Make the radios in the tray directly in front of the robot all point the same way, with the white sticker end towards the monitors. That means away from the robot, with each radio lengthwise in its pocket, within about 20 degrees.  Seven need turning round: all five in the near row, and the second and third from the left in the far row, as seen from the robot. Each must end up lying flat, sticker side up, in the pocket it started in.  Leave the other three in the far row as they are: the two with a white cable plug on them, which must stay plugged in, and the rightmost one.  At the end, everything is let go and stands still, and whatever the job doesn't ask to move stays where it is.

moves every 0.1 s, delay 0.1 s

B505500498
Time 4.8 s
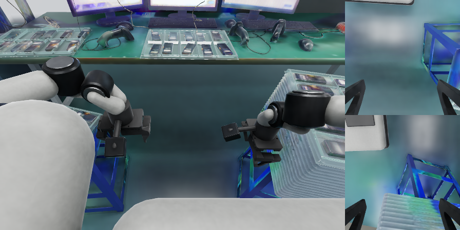C546 R561616323503600498502502600089e614528270 L467603324501600500400501494089e408541263

R497499500 B510500499
R497499500 B515499499
R498500499 B518499499
R498499499 B519499499
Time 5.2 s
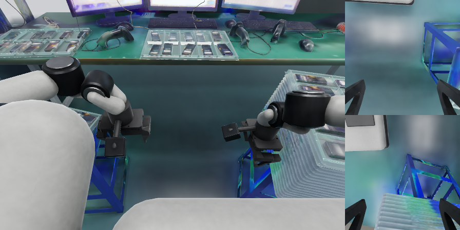C546 R559612325503600498502502600089e613524272 L465600325501600500400501493089e406537264

R498499500 B519499499
B519499499
B519499499
B519499499
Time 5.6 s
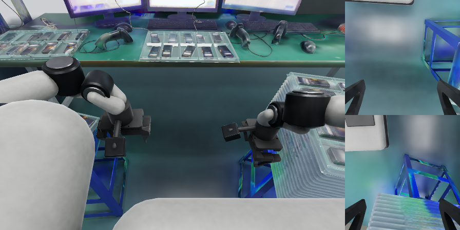C545 R562616320503600498503502600089e614527267 L468603322501600500400501495089e408541262

B520498499
B520498499
B520498499
B520499499
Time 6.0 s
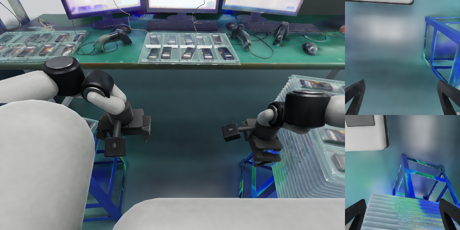C546 R563616324503600498503502600089e616528271 L469603325501600500400501494089e409541265

B519499499
B519499499
B519499499
B519498499
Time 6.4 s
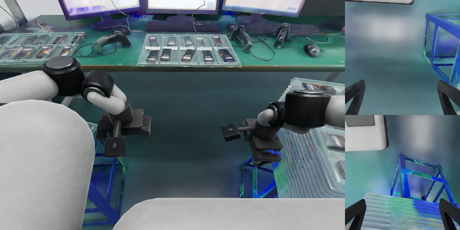C546 R563616324503600498502502600089e616527271 L469603325501600500400501494089e410540264

B520498499
B520498499
B520499499
B519499499
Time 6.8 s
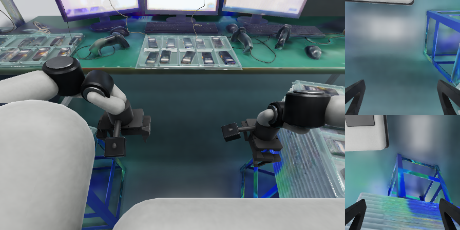C546 R560619321503600498505502600089e611531267 L465606324501600500400501496089e405544265

B519499499
B519499499
B519498499
B520498499
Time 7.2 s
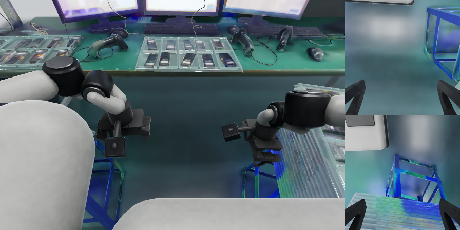C546 R562616321503600498503502600089e614528268 L468604322501600500400501494089e408541262

B520498499
B520498499
B520499499
B519499499
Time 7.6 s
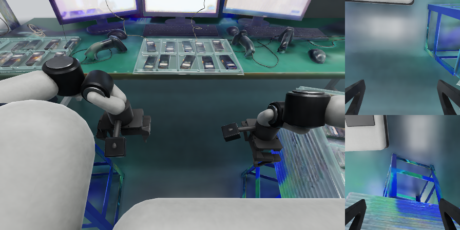C546 R564616323503600498502502600089e617527270 L470603324501600500400501493089e411541263

B519499499
B519499499
B519498500
B519498499
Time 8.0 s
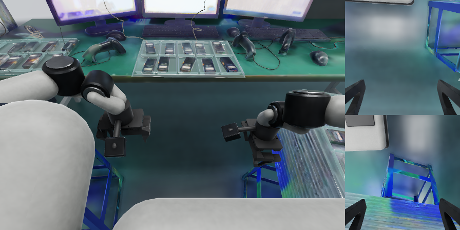C546 R564618323503600498503502600089e617530270 L470605325501600500400501494089e410543265

B520498499
B520499499
B520499499
B520499499
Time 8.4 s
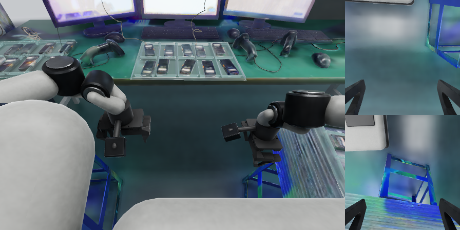C546 R561615324503600498503502600089e614526271 L467602326501600500400501495089e407540267

B519499499
B519498499
B519498499
B519498499
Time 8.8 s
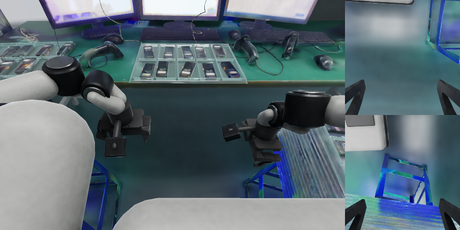C546 R563616322503600498503502600089e615528268 L468604323501600500400501494089e409541263

B519498499
B520499499
B520499499
B520499499
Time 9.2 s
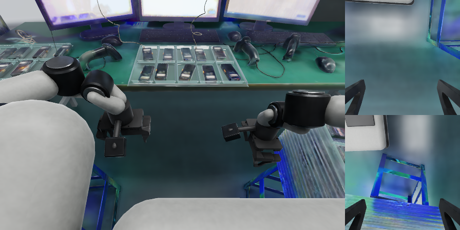C546 R562617325503600498504502600089e614529271 L468605327501600500400501496089e408542267

B520499499
B519498499
B519498499
B519498499
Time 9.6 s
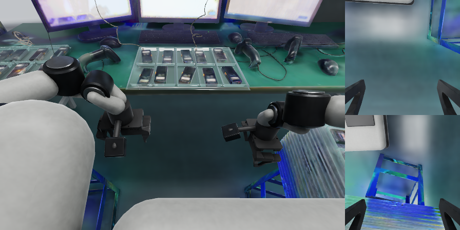C546 R565617328503600498501502600089e618529276 L471604327501600500400501492089e412542266

B519499499
B519499499
B520499499
B515499499
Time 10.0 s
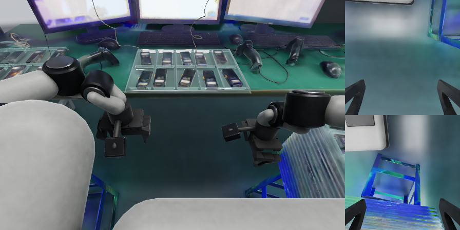C546 R557617324503600498503502600089e610529271 L463604326501600500400501495089e403542266

B510499500
B505499500
hold
hold
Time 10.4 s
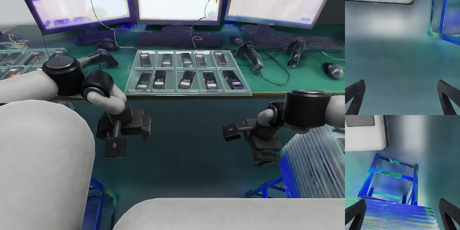C546 R563617323503600498503502600089e616529269 L469604324501600500400501495089e409542265

hold
R499490500500492500463 L500487506497500500463
R497479501500484500463 L501474513494501500463
R498471504501480500478 L502466517494501500477
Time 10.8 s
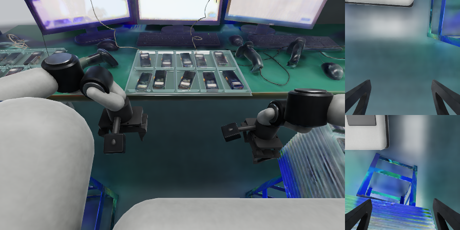C546 R562613323502600498492502600054e615525267 L468600327500600495400500494055e410540267

R498472504501480500500 L504464514495501499500e511477520
R499473503500481499500e495474488 L503464512494502499500e514457518
R498472505501481499500e494475489 L501460514495502501500
R499471508501481499500 L503455516497501500500
